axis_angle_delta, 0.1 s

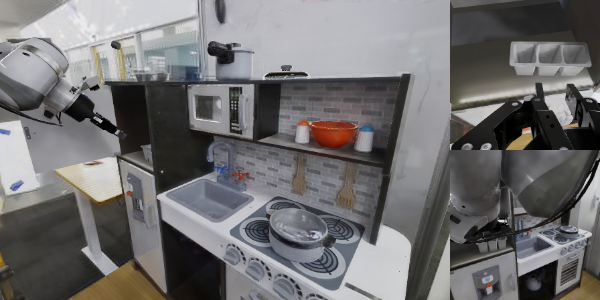R 556 257 200, 70 -18 -69, -25 -97 0, 30. Camera 193 -469 360, 76 59 -29, 61 -79 -1

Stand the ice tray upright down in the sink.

position: 0.2 0.3 -0.2; rotation: -0.24 -0.67 0.70 0.2; gripper: 3.0
